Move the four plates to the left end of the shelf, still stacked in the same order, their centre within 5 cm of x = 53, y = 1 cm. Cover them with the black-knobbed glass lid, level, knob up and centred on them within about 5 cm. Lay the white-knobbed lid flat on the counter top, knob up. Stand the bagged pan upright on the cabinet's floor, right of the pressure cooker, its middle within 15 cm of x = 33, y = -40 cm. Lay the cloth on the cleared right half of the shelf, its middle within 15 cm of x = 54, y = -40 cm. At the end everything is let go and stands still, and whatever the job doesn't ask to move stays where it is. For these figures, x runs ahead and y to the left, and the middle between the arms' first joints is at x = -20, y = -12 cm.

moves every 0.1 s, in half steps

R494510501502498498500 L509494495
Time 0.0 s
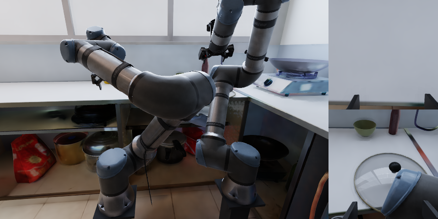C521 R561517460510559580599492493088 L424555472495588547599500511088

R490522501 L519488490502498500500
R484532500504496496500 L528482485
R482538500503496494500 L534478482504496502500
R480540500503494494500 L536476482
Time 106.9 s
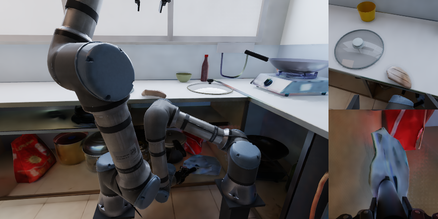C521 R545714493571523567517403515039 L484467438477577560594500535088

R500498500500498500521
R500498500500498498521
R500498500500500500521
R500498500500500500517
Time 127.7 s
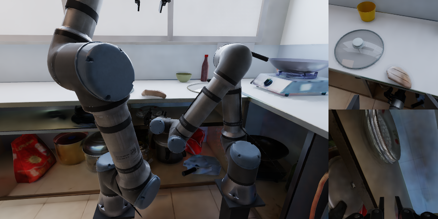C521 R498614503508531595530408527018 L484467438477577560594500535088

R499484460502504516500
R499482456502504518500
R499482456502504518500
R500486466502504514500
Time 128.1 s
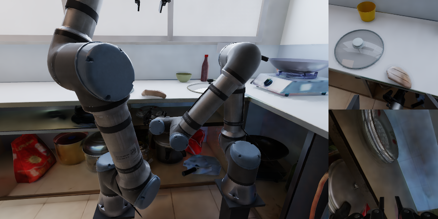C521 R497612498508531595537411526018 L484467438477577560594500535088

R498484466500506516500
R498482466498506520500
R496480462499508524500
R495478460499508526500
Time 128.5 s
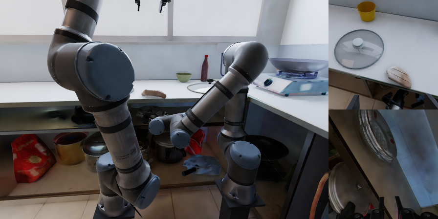C521 R497610494508531595543413525018 L484467438477577560594500535088

R495470452498512536500
R494464448497514545500
R493458442494518553500
R493454440495520559500
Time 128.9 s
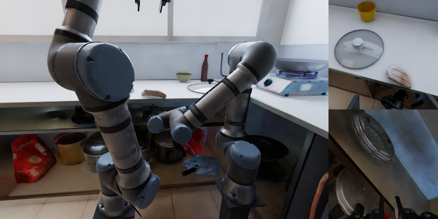C521 R496606487507534594560423523018 L484467438477577560594500535088

R491452441493522561500
R491450441493524561500
R491450443493526561500
R492450445493526561500
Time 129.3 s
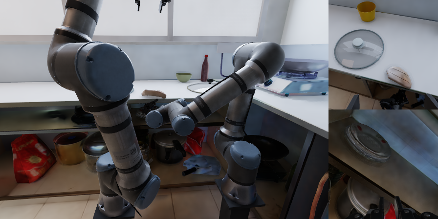C521 R495600480507538592579441518018 L484467438477577560594500535088

R492450449495526561508
R492452451495528561508
R491452455495528561514
R491452457495528561514
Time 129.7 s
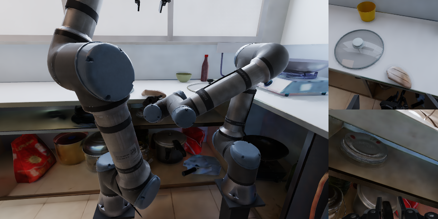C521 R493595474507542590593464510026 L484467438477577560594500535088

R491452461495530561513
R492450463495530561512
R490450465495530561515
R490450469495530561514
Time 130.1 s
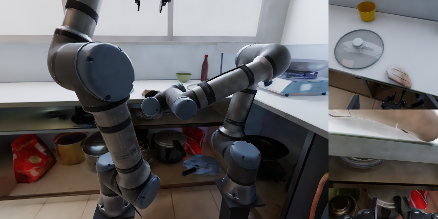C521 R492590470507545589599485500037 L484467438477577560594500535088

R491452471495532559517
R491452475493532559516
R491452477493534559515
R492454479493534559515
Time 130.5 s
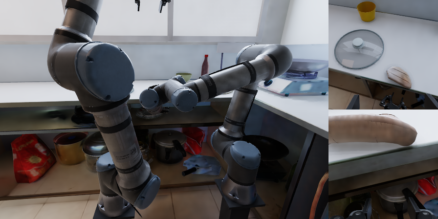C521 R491584467507549587599510487054 L484467438477577560594500535088

R490454483495534559513
R490454485494536557512
R491456489494536557511
R491456491492536557510
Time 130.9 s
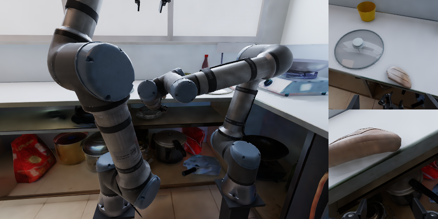C521 R489578464507553584589535471066 L484467438477577560594500535088

R491456493492538557508
R492456497492538555507
R492458499492540555505
R492458501492540555505
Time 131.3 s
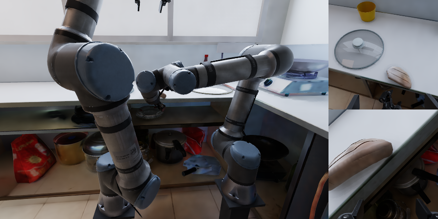C521 R488573463507558581573553456074 L484467438477577560594500535088

R491460505492540553500
R491462507492540553500
R491462509492542553500
R489462511492542553500
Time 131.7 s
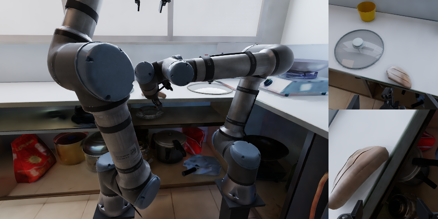C521 R487568464507562578551565444076 L484467438477577560594500535088

R489462511492544553500
R489462511492544551500
R489462511492546551500
R489462511492546551500
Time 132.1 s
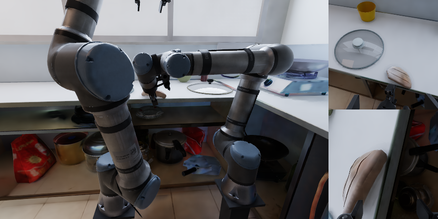C521 R486564465507565575529571436076 L484467438477577560594500535088

R489462511492546549500
R489462513492546549500
R493472511494536537500
R497480506495524527500
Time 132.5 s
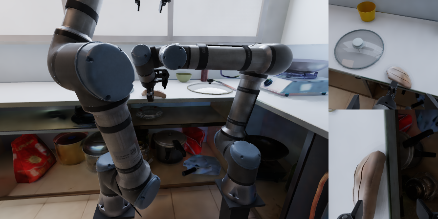C521 R484560466507569572501572430076 L484467438477577560594500535088

R498490504498514514500
R500494502499508508500
hold
hold
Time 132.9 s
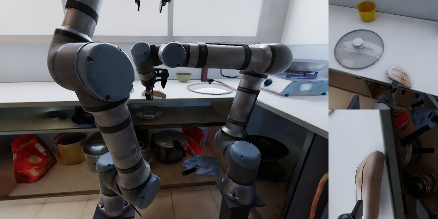C521 R484558467507570571492571430076 L484467438477577560594500535088

hold
hold
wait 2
R499502512
R499502524
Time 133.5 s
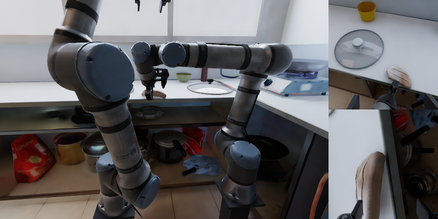C521 R484558467508571570492571430076 L484467438477577560594500535088

R500504536
R499504542
R499506546
R500506548
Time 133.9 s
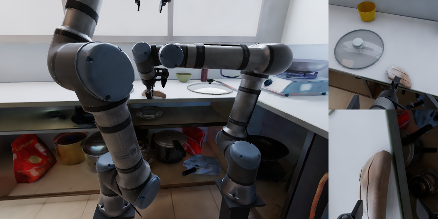C521 R484559472507571570492571430076 L484467438477577560594500535088

R498504538
R500504536
R500504534
R502504534
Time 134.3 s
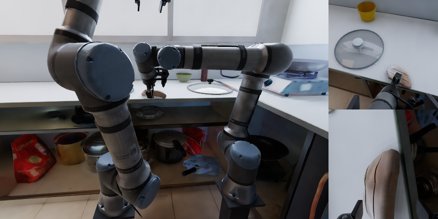C521 R484559477507571570492571430076 L484467438477577560594500535088

R502504534
R502504534
R502504532
R501504528
